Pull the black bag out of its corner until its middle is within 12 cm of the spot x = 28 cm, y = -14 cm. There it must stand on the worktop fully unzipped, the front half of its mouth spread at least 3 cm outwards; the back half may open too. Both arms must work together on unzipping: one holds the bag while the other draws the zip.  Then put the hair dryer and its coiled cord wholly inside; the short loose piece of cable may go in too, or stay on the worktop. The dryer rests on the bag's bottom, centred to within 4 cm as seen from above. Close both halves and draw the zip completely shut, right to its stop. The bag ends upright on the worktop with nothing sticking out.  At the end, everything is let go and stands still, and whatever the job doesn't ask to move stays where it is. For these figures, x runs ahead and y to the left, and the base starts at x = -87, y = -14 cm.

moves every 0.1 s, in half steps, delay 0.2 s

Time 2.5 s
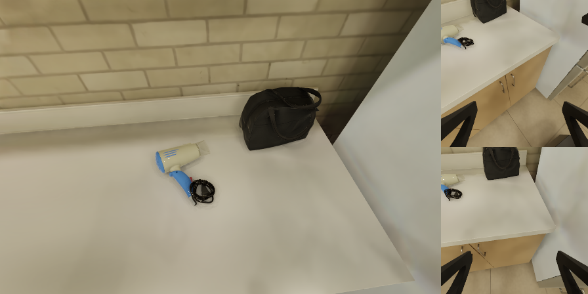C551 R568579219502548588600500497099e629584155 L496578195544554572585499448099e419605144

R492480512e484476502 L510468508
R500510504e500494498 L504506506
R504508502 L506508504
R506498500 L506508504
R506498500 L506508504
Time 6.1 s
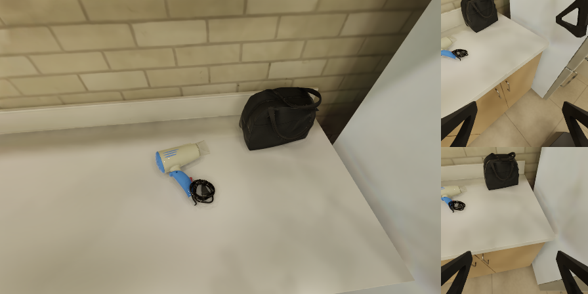C551 R563569224505547588600500494099e622574157 L502567196548554569582500443099e414558125

B520508501
B520509502
B520509502
B519509502
B519509501
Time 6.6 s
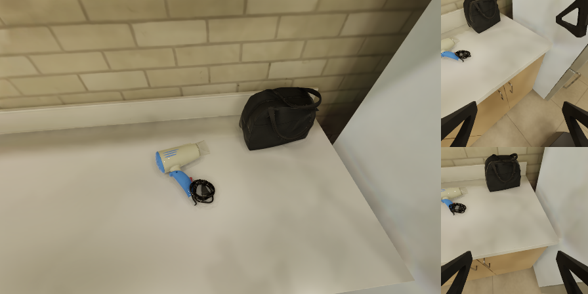C551 R561569229505547588600500494099e620574162 L499567202548554569582500443099e411558130

B519509501
B519509501
B519509501
B519509501
B520508501
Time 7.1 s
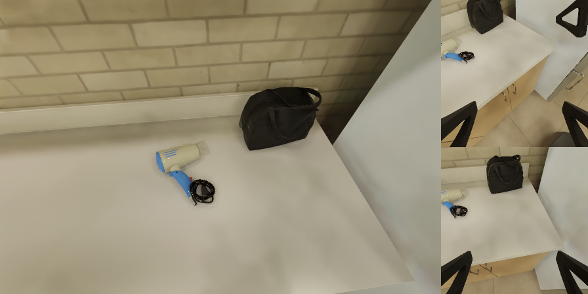C551 R558569235505547588600500495099e617574168 L496567207548554569582500443099e409558135

B520508502
B520508502
B519509501
B519509501
B519509501
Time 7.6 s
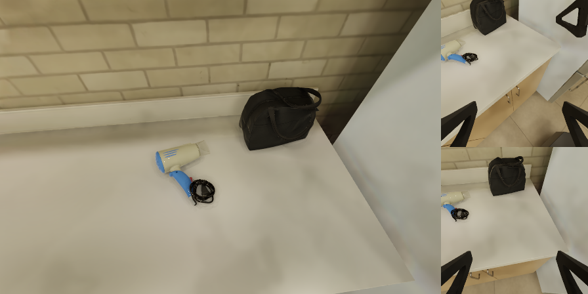C551 R555569241504547588600500495099e614574174 L493567212548554569582500443099e406558140

B519509502
B519509502
B520509501
B520509501
B520509501
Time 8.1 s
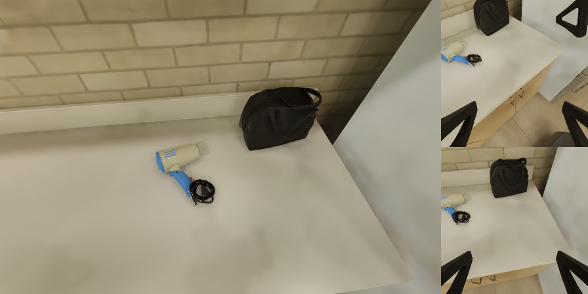C551 R552569247504547588600500495099e611574181 L490567219547554569583500444099e403558146

B520509501
B519509501
B519509502
B519508502
B519508501
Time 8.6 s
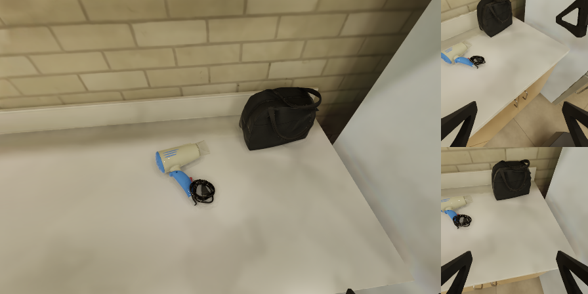C551 R549569253504547588600500496099e608574187 L487567224547554569583500444099e401558152

B519508501
B519509501
B519509501
B519509501
B520509502
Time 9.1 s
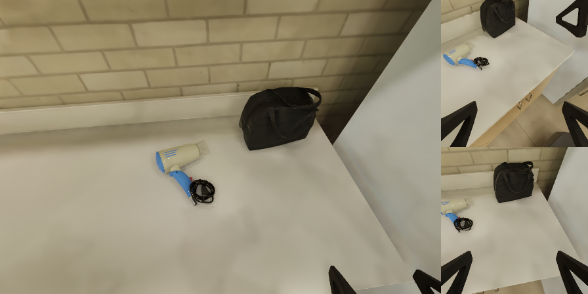C551 R546569259504547588600500496099e606574193 L484567230547554570583500444099e398558157

B520509502
B520509502
B520509501
B519509501
B519509501
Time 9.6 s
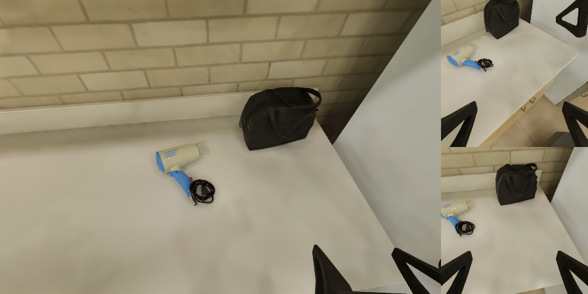C551 R543569265503547588600500496099e603574199 L481567236547554570583500444099e395558162

B519508501
B519508501
B519508502
B519509502
B519509501
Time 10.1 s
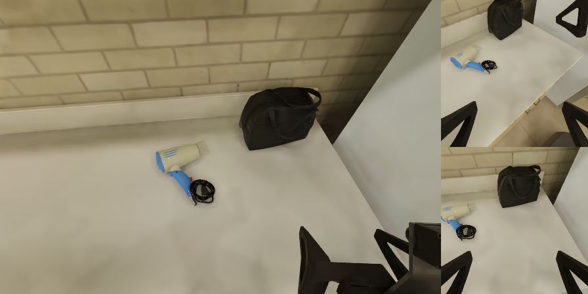C551 R540569271503547588600500497099e600574205 L478567241547554570583500445099e392558168

B519509501
B520509501
B520509501
B520509501
B520509502
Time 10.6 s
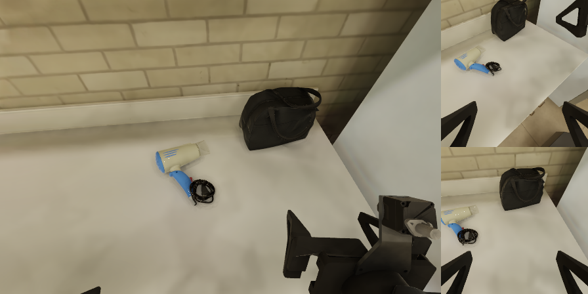C551 R537569276503547588600500497099e597574210 L476567246546554570583500445099e390558173

B519509502
B519509501
B519508501
B519508501
B519508502
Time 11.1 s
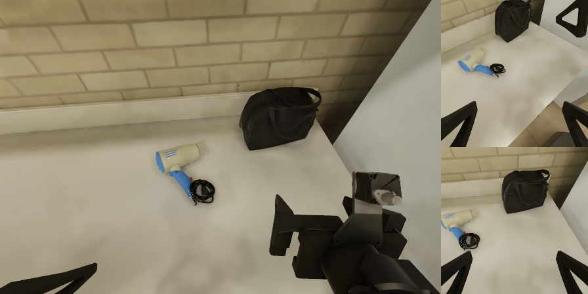C551 R533569282502547588600500497099e594574217 L472567253546554570584500445099e387558179

B519509501
B519509501
B520509501
B520509502
B520509502
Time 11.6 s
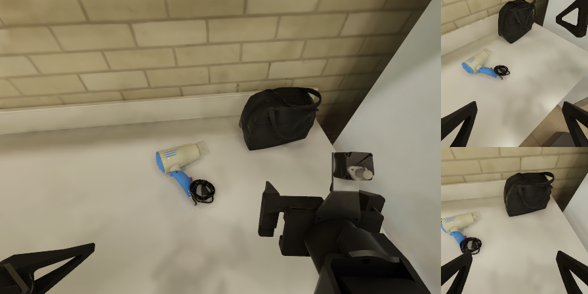C551 R530569288502547588600500497099e591574223 L469567258546554570584500445099e384558184

B520509502
B519509501
B519509501
B519508501
B519508501
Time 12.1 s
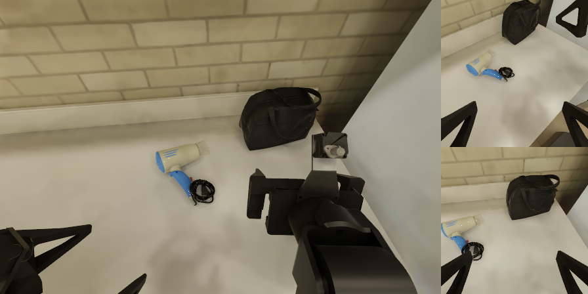C551 R527569294502547588600500498099e588574229 L466567264546554570584500446099e381558189

B519508501
B520509501
B520509501
B520509502
B520509502
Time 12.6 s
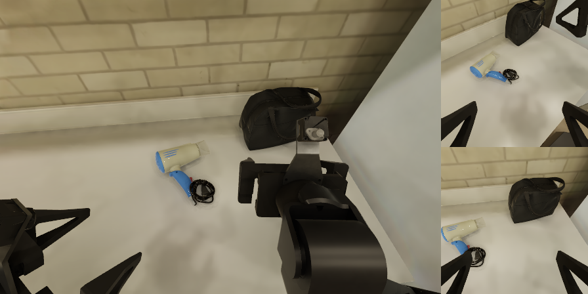C551 R524569300502547588600500498099e585574235 L463567270546554571584500446099e378558195

B519509501
B519509501
B519509501
B519509502
B519509502
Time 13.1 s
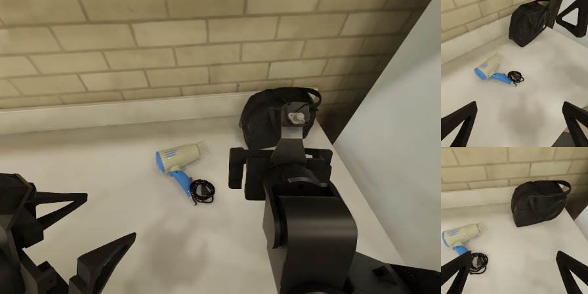C551 R521569305501547588600500498099e582574241 L460567275545554571584500446099e375558200

B519508501
B519508501
B520508501
B520509501
B520509502
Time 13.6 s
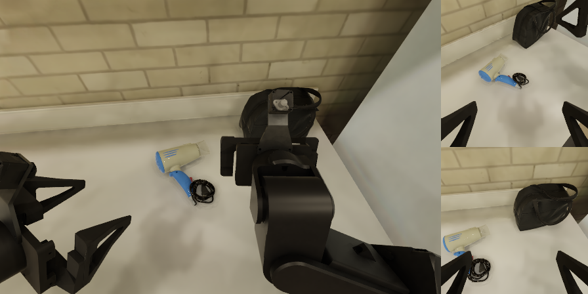C551 R518569311501547588600500499099e579574247 L457567281545554571584500446099e372558206

B520509502
B519509501
B519509501
B519509501
B519509502
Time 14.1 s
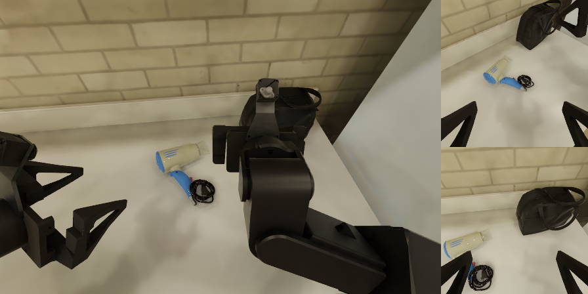C551 R514569317501547588600500499099e576574253 L454567286545554571585500447099e370558211

B519509502
B519508501
B519508501
B520508501
B520509501
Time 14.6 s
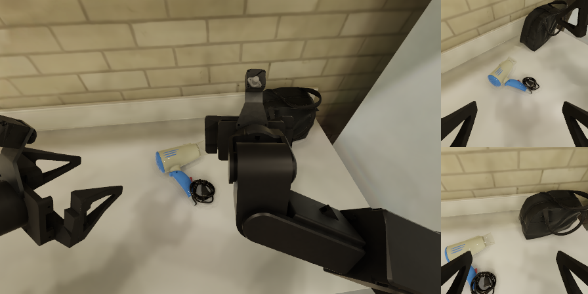C551 R511569322501547588600500499099e573574258 L451567291545554571585500447099e367558216

B520509501
B520509502
B519509502
B519509502
B519509501
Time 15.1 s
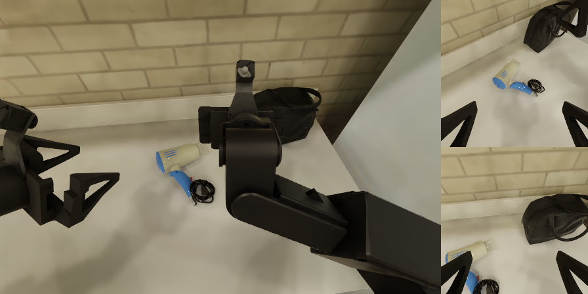C551 R508569329500547588600500499099e570574264 L448567298545554571585500447099e364558222

B519509501
B519508501
B520508501
B520508501
B515507501
